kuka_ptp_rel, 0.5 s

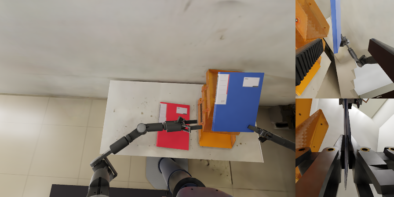R joints -115 43 113 -94 -28 -84 -34, 371 -375 273, 33 93 18, -48 1 88, 4. L joints -96 -74 143 -99 70 -31 -147, 371 -63 308, 10 -99 5, -48 0 88, 73. Camera 265 226 1119, 29 2 -96, 4 -100 0

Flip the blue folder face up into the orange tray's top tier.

R: PTP_REL {A1 0.14, A2 -1.02, A3 -0.81, A4 0.27, A5 0.92, A6 0.35, A7 -0.47}
R: GRIP(0.0)
L: PTP_REL {A1 -0.57, A2 0.97, A3 0.95, A4 -0.25, A5 -1.76, A6 0.81, A7 1.01}
L: GRIP(74.6)
